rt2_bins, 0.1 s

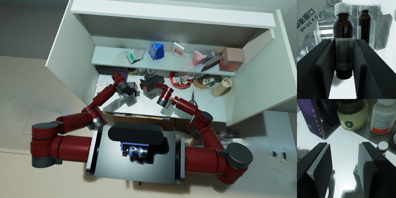R 527 31 115, 50 61 -62, 66 -73 -19, 26. L 440 125 56, 5 -20 -98, 4 -98 20, 17. Camera -30 -34 1184, 36 2 -93, 9 -100 2

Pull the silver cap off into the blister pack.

0 125 130 131 131 131 128 174 127 130 129 124 117 123 212
